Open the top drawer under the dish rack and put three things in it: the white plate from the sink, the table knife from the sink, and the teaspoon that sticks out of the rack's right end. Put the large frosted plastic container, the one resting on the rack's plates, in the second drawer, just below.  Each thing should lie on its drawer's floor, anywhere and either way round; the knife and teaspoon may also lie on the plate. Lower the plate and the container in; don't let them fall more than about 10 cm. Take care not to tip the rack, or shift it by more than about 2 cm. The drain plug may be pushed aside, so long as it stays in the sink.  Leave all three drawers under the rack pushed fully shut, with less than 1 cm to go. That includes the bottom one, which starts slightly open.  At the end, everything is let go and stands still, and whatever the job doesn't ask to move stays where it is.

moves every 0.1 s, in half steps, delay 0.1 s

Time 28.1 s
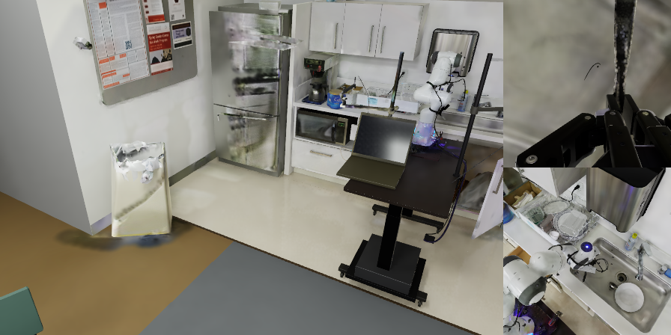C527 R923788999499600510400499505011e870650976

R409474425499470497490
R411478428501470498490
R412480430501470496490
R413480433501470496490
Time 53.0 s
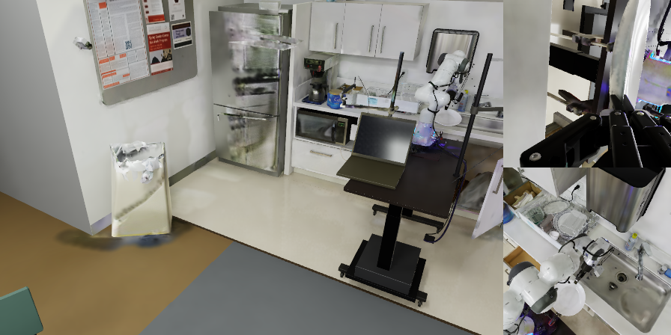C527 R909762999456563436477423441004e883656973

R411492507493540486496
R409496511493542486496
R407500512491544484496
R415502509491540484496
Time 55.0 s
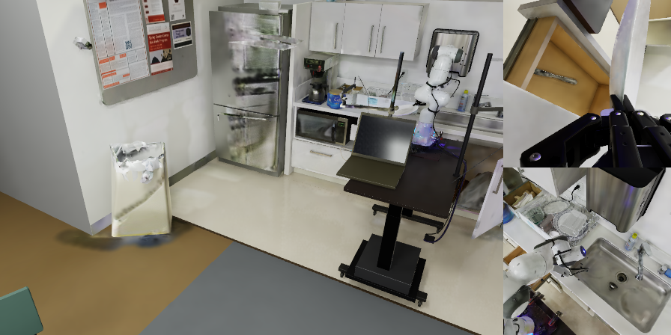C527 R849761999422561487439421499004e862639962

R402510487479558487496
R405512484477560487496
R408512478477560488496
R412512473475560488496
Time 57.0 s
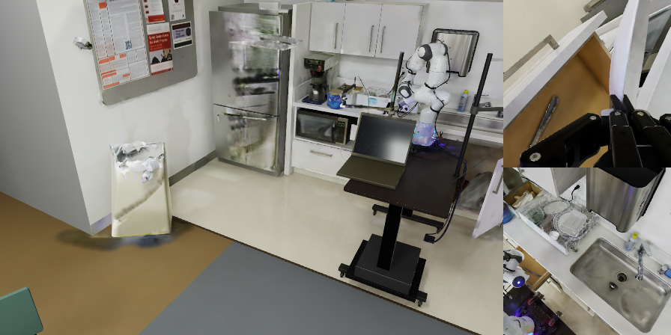C527 R788779999442566548490436576004e832633954

R557628493487510490496
R556620505489506489496
R553610513491502486496
R548596519493498484496
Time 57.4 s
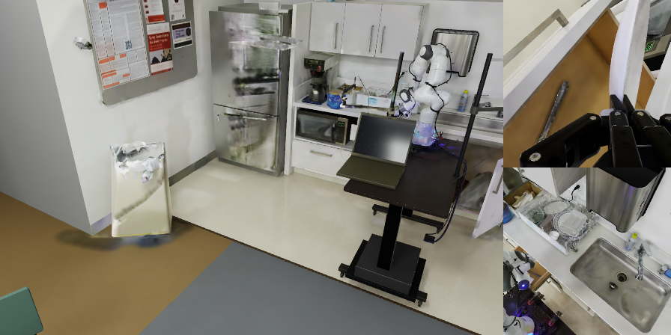C527 R794792999446567551492436576004e844640973

R543588522494498483496
R540582518494496483496
R539580516494494483496
R538580513494494483496
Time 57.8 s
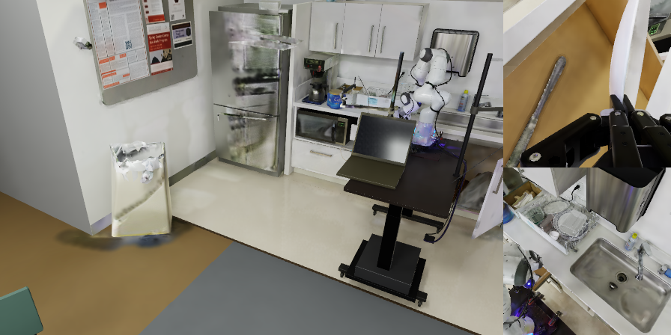C527 R800802999449567553489433573004e851649984

R540580514492494482496
R540582512492494482496e491550550
R539580511492494482496e487550549
R527564496491494484496
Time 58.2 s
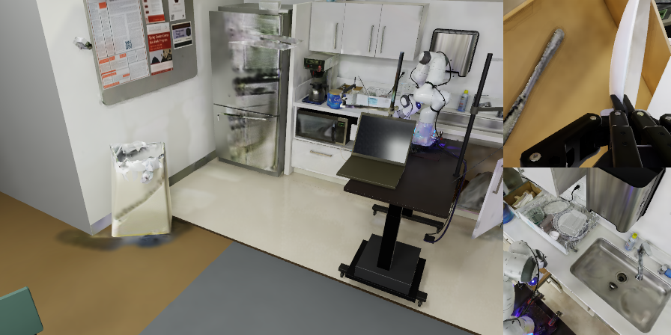C527 R805810999452568555484431571004e853656991

R519562490490492481496
R515560484491490479496
R515550478488492480496
R512550475487492480496
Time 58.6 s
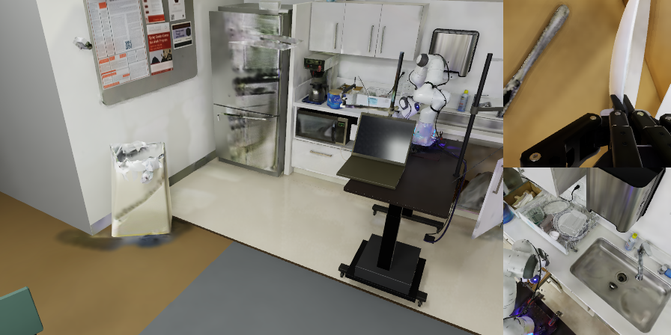C527 R807816999454569556478430568004e852661996

R512548475487492480496
R513546473487492480496
R513540468488494482496
R514538465485494483496
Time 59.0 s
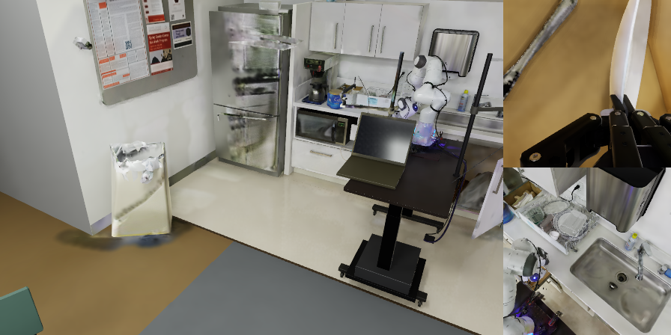C527 R807820999457571555471431567004e849664998

R516540461485494483496
R517544462484494481496e454510512
R518546460484494481496e450512512
R517548457484496481496
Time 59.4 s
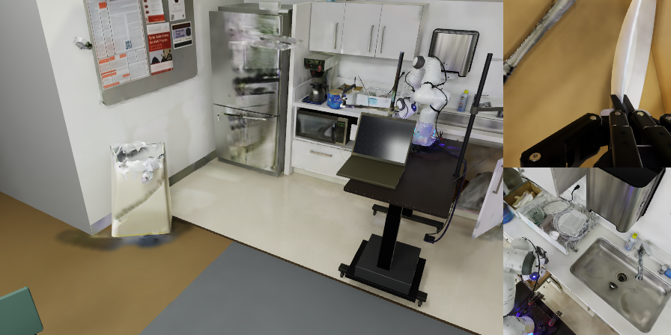C527 R806821999458572555467431565004e846665999

R517544453483496484496
R518540449482498486496
R523538447481500488496
R524538445481500488496
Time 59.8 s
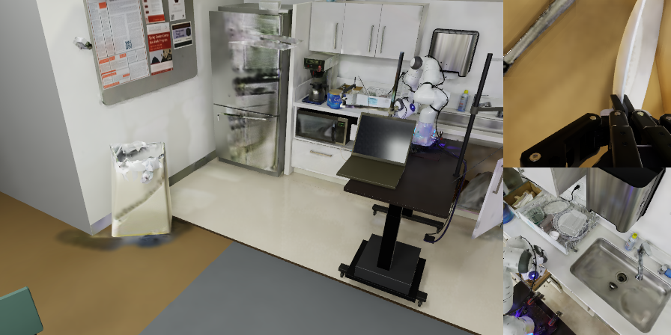C527 R805822999459573555464432564004e842666999

R524538445481500488496
R524538445481500488496
R522534451483500489496
R516526459486500492495
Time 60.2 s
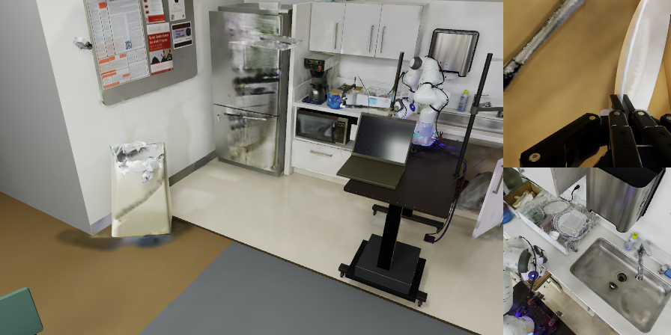C527 R807824999461576553462435566005e841666999

R511516472491500496495
R506506485
R505502493
hold
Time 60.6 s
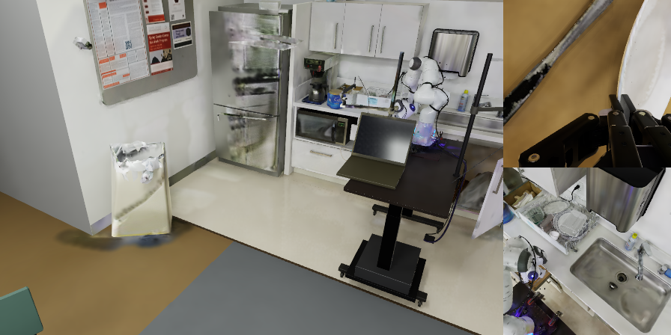C527 R808827999463579549460439569007e840667999

hold
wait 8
R500496500
R497496501
R496496500
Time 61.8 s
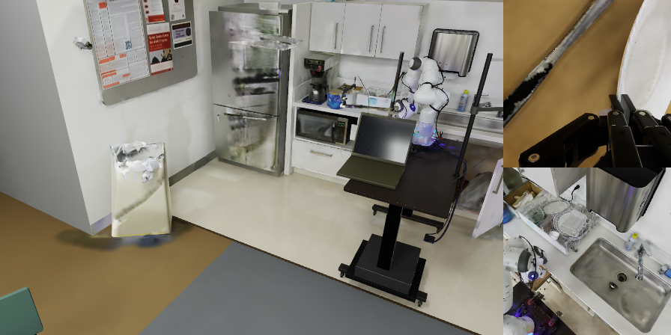C527 R809827999464579549461440569007e841667999

R496496500
R494496500
R494496500502498501540
R494496500502498501540
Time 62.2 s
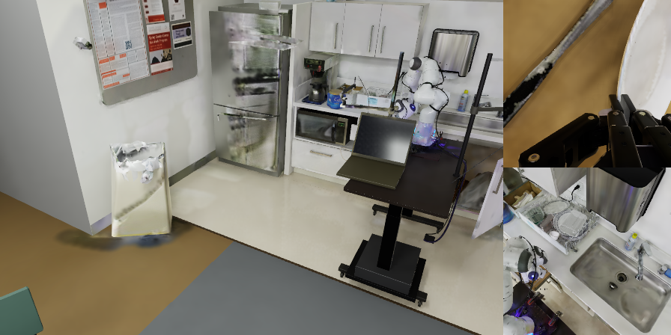C527 R809827999463579548461440570008e841667999

R495496502502498501540
R494494509502498501533
R498452488502500501524e487456469
R503410467503500499515e486416438
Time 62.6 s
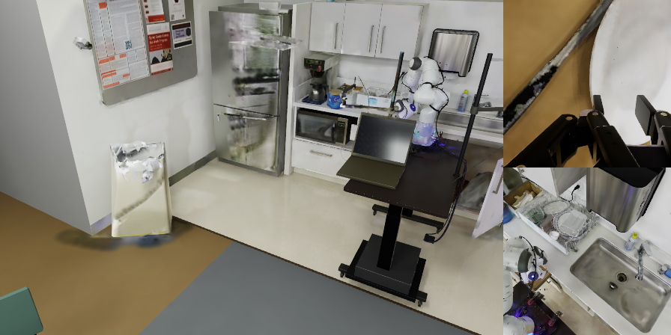C527 R809828999463580548460440570042e841666999

R509368450501498498506
R516338438498496499500
R517366451
R536362458493492495500
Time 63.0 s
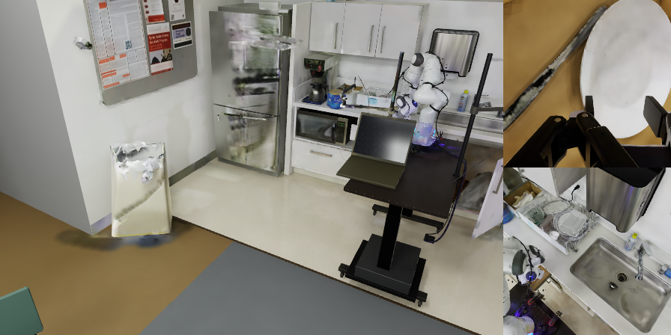C527 R808815999461580546460441570052e841656993

R548366461487486495500
R542396471489488496500
R562400480496482490500
R579406476499476487500
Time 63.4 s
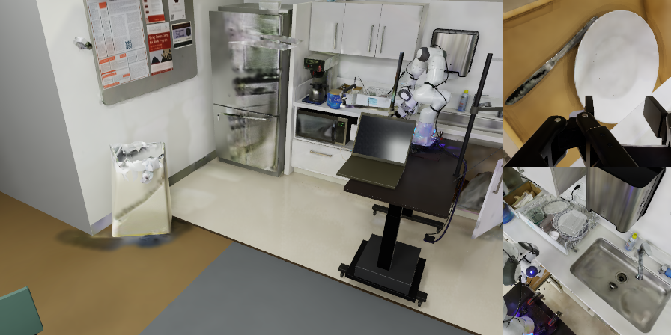C527 R814799999459583538454445569052e843644978

R590422476502470484500
R594434480507468483500
R587444481512468487500
R584452484513466490500
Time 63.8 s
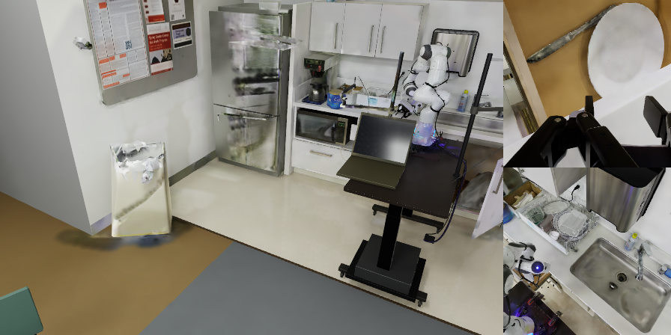C527 R827789999461586532438450560052e843637967

R583456486513466490500
R584458490515464489500
R583456492515462489500
R582456494517460490500
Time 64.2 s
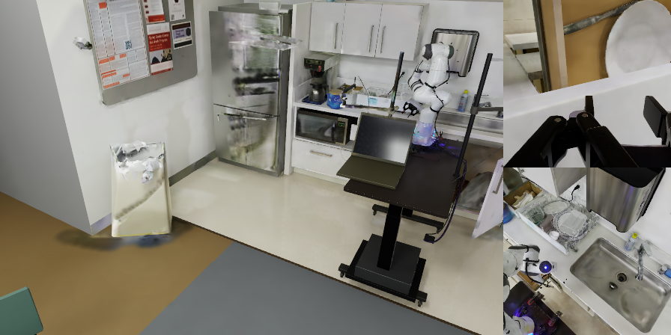C527 R841785999462588530426452547052e844634960

R583456497517460490500
R584456499518458488500
R586458506518458488500
R586458517518456488500
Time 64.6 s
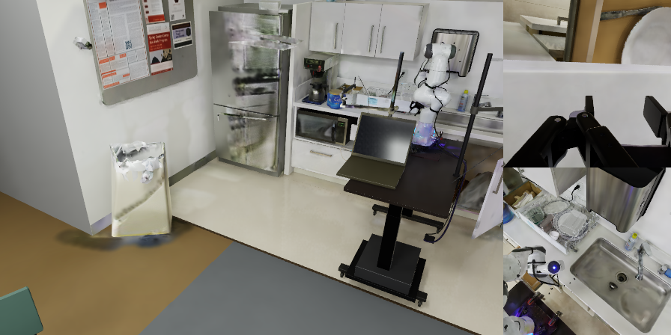C527 R855781999463589527415456529052e845633956

R586460528520456488500
R587462535520456488500
R587468541520456488500
R587474548518454488500
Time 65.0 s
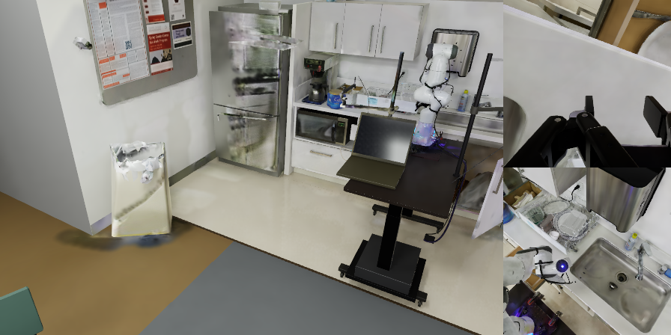C527 R868777999465590526408461508052e848633955

R585482558518454488500
R584488566518454488500
R582494574518454488500
R581498578515454489500
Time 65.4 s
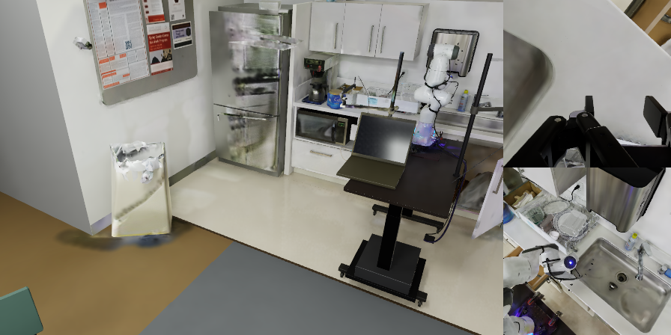C527 R880774999467591525406470486052e852634957

R577500582515454489500
R575504588515454489500
R571506593515456489500
R565508597515456489500
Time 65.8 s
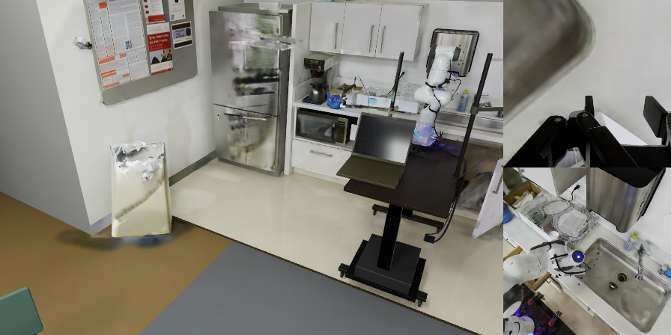C527 R891773999470592525409479465052e858638962

R556508602514454491500
R550508606515454489500
R539508606514456491500
R527508599513462490500e545550550
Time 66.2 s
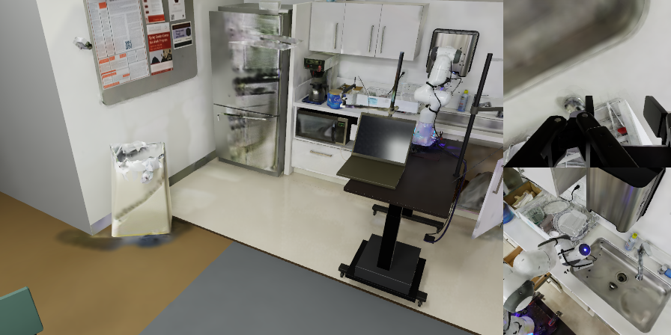C527 R898774999471593524416488447052e864643969

R516508590511466494500e538546545
R507506568508474497500
R509504559508478497500
R509504549507480499500
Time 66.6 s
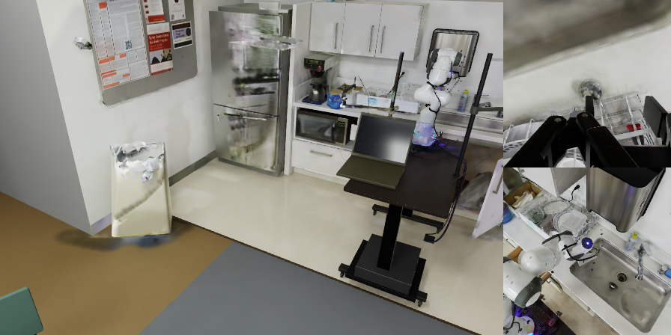C527 R901775999473593524424494436052e868647974

R507502548507482499500
R504502545507484499500
R503502542504484500500
R501502539504484500500
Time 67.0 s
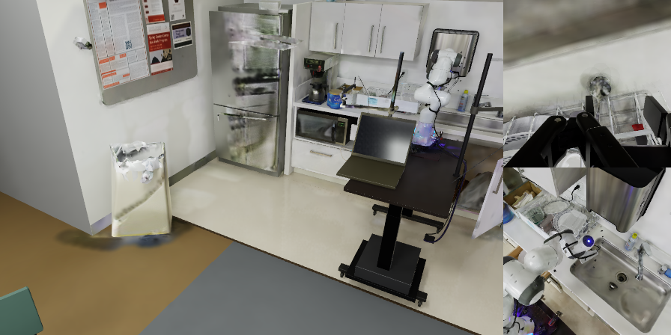C527 R902775999473593525427497432052e870650976

R501502539504484500500
R500502539505484498500
R497502533504488500500
R496500526504490501500
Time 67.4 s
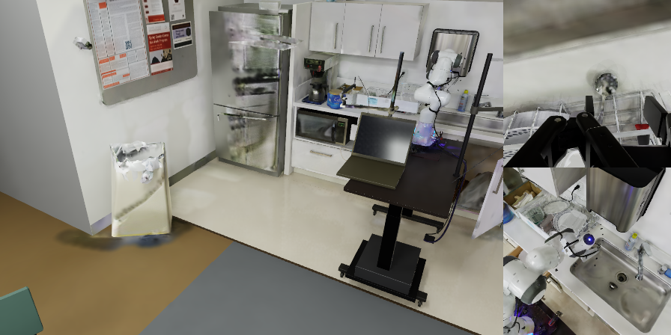C527 R902775999473593525430499429052e871651977

R497500523502492501500
R496500520502492501500
R496500520502492501500
R496500520502492501500
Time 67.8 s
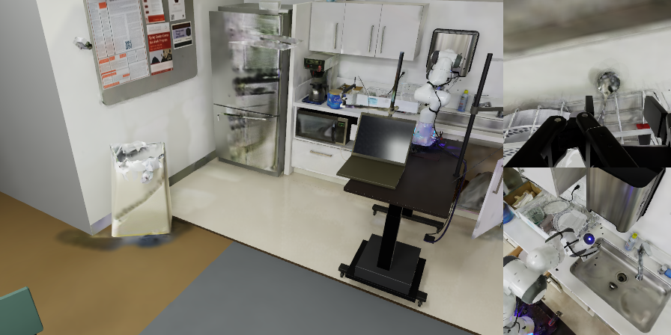C527 R902775999473593525431500428052e871652978

R498500516502494501500
R499502513
R500502504
hold
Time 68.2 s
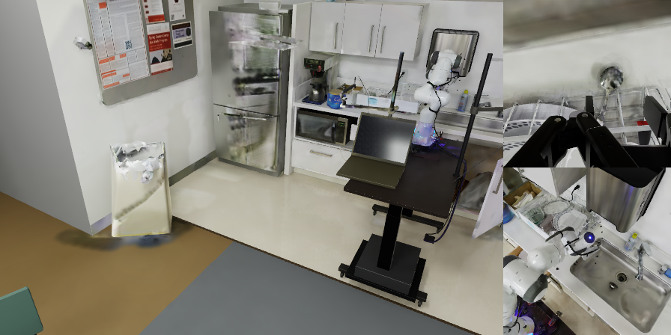C527 R902775999472593525433500426052e871653979

hold
hold
hold
hold
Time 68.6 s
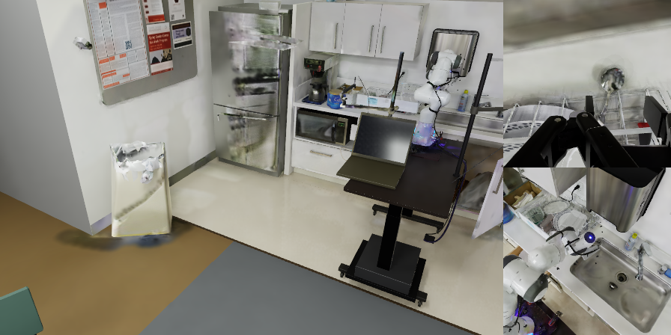C527 R902776999472593525433500426052e871653979

hold
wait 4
R488520502500504500500
R479544504500506500500
R471566508500508500500
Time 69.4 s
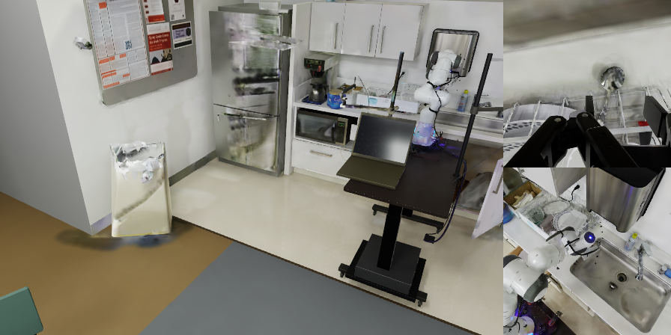C527 R901776999472593525433499426052e871653980

R470584510501510498500
R475588514501510498500
R479580515501508498500
R485566516501506498500
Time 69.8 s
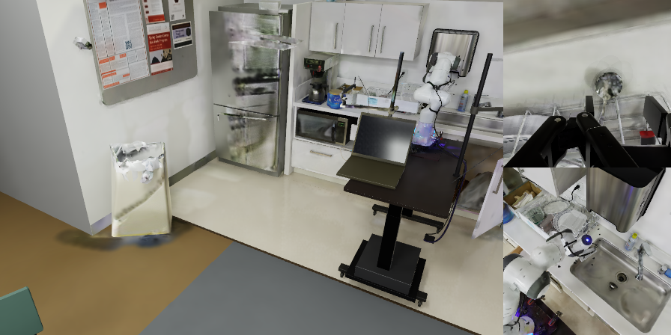C527 R897786999472593525431499427052e872657983

R494544515501506496500
R497534518503506497500
R498528521503506497500
R498526521
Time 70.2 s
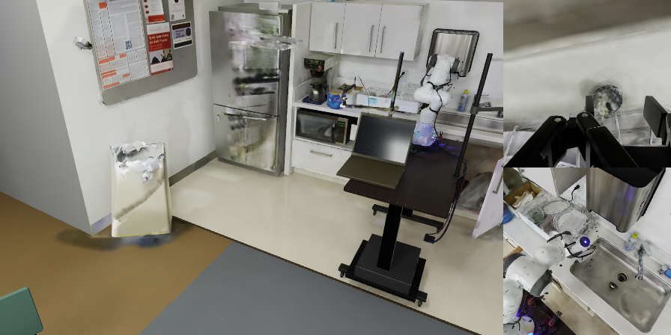C527 R895793999472593525431499428052e872660986

R496528522
R497528523
R497528523
R497528523
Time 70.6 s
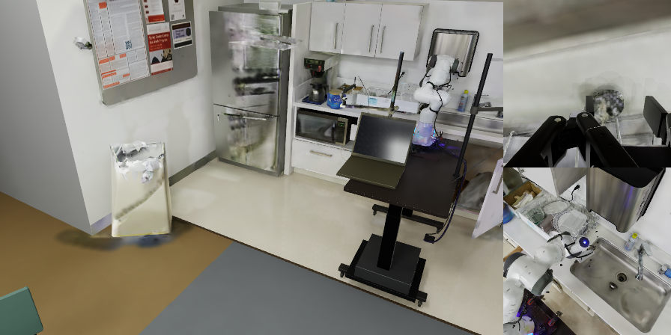C527 R894795999473593525431499428052e873661987

R498524521
R500518522
R501512520
R501508518
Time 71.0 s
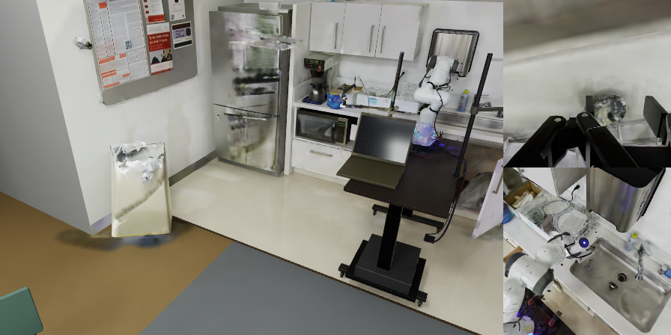C527 R893798999473593525431499428052e873663988

R501506518
R502508516
R501508513
R501506509
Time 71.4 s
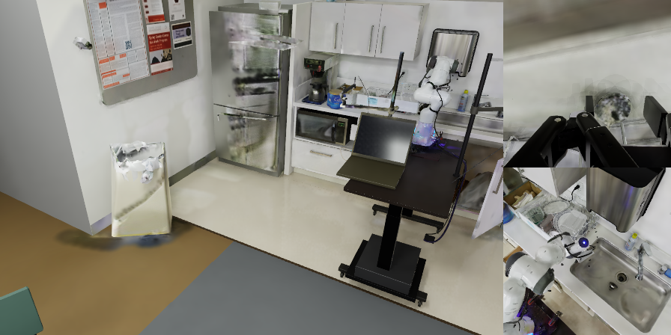C527 R893798999474593526430500429052e873664989

R502504505
hold
hold
R501496498
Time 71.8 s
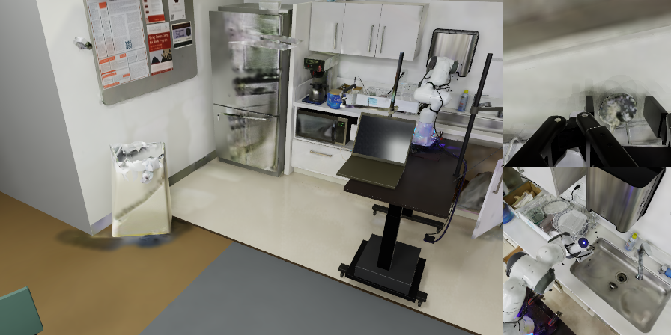C527 R893799999474593527429500430052e873665989

R501498496
R500498496
R500498496
R500498496
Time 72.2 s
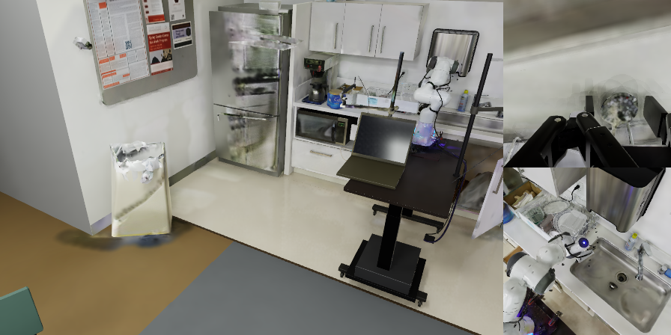C527 R894799999474593527429500430052e874665989

R500500496
R498500495
R498500495500498500460
R500500496500498500460
R500500496500498500460
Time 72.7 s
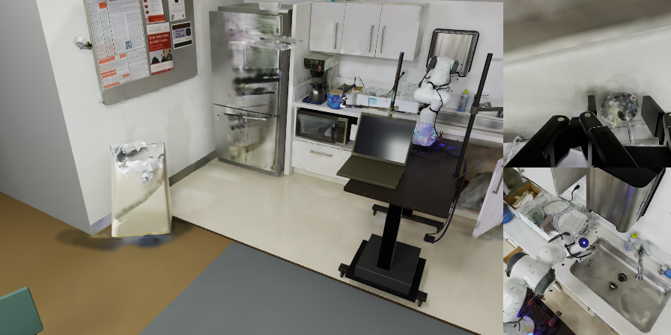C527 R894799999474593527429500430043e874665989

R500500496498498499461
R500500496498498499465
R500500496498498499465
R514498482498498499465
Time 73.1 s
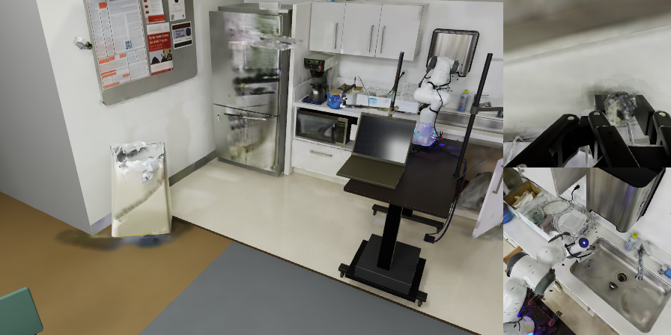C527 R894799999474593527429500430035e874665989

R525494469
R546492449
R561488434
R572482423
R572478417
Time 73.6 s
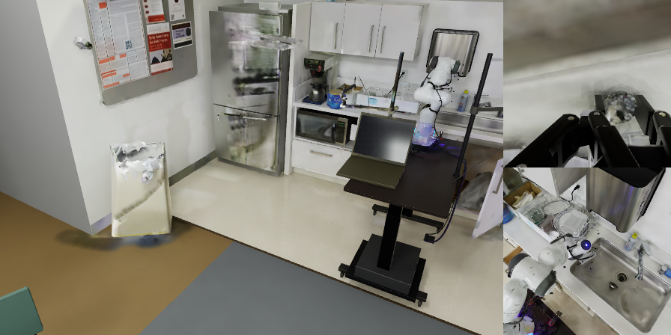C527 R900799999474593527429500430035e876664987

R567476419
R559474422
R552464424
R544458427
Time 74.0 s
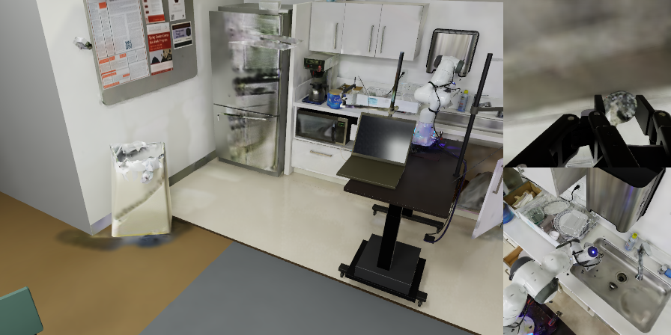C527 R912798999474593527428500430035e880661981

R529460443
R521432431
R516406418
R508418432
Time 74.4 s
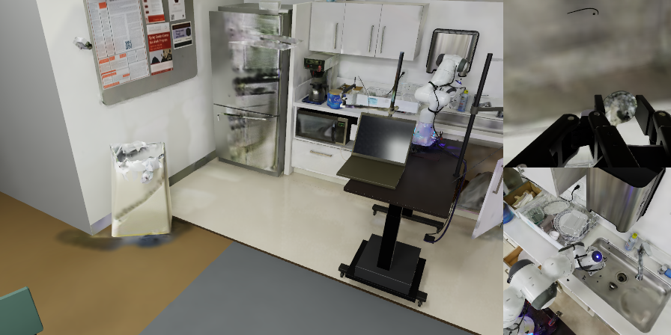C527 R918793999474593526429500430035e881657976

R500436451
R492462471
R488482487
R488492493
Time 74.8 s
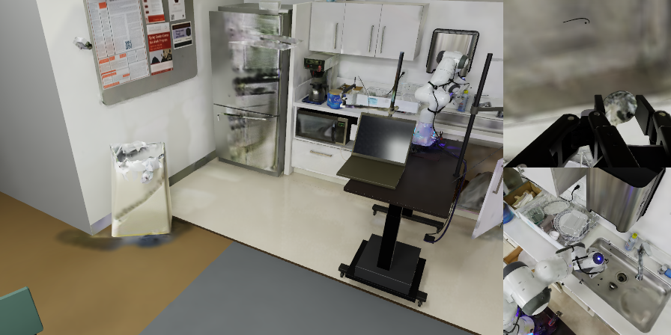C527 R920785999474593526429500430035e878651970

R493492497
R497490503
R499490504
R500494504
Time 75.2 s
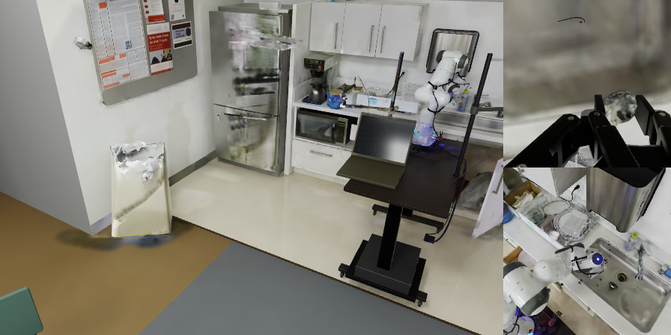C527 R918784999474593526429500429035e877650970

hold
hold
hold
hold
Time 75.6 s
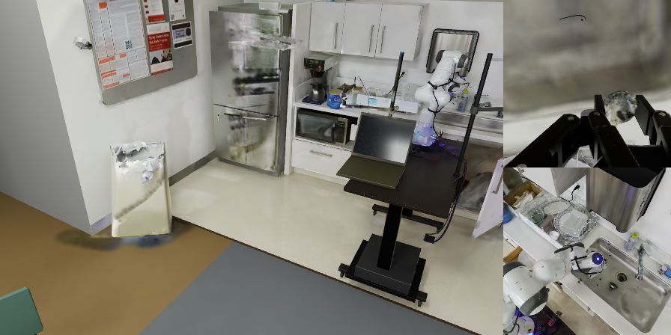C527 R918783999474593526429500429035e876649970

hold
R485494479495502496490
R467488454490506492490
R452480436486508488490
R444472424483512484490
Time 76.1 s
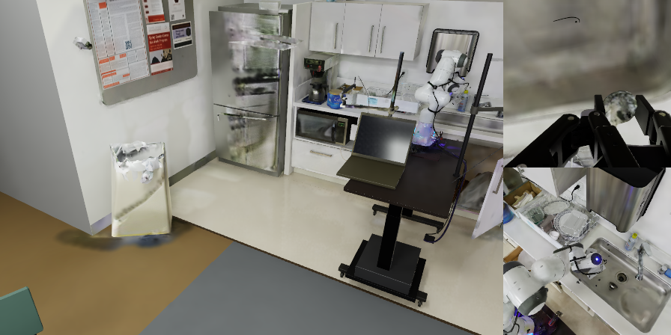C527 R916784999474593524429499429035e874648969

R442468419481512482490
R444466415480514479490
R444468415479514477490
R443470417481514477490
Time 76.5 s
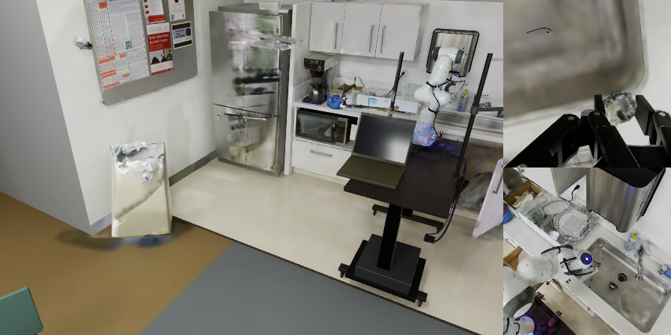C527 R907780999480596518426496433035e865641964

R439472422483514478490
R437472427483514478490
R434474433486514477490
R431474440487514478490
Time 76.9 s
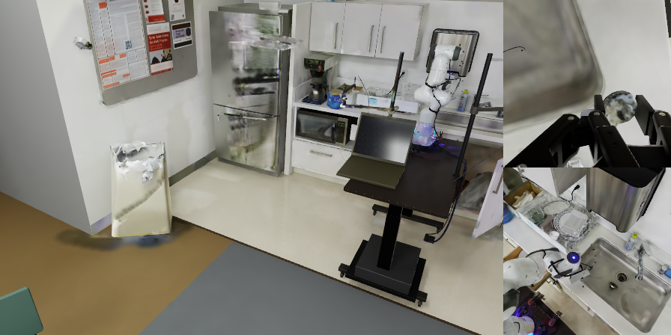C527 R897778999487599509422495438035e855635957

R428476448489514478490
R424478454491514479490
R422482464496512479490
R419484472497512480490
